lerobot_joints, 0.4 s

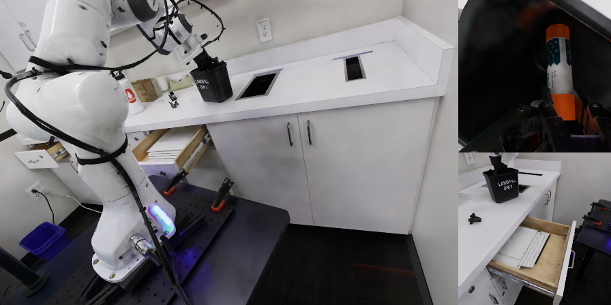R joints 15 46 11 -72 -29 117 21, 722 240 98, 15 -26 -95, -22 93 -29, 27. Camera -150 -498 356, 62 59 -51, 52 -80 -29
{"j1.pos": 15.5, "j2.pos": 45.9, "j3.pos": 11.5, "j4.pos": -71.8, "j5.pos": -28.8, "j6.pos": 116.7, "j7.pos": 21.1, "grip.pos": 30}

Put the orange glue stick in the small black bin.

{"j1.pos": 14.9, "j2.pos": 45.9, "j3.pos": 11.4, "j4.pos": -74.8, "j5.pos": -29.5, "j6.pos": 120.7, "j7.pos": 22.1, "grip.pos": 0}
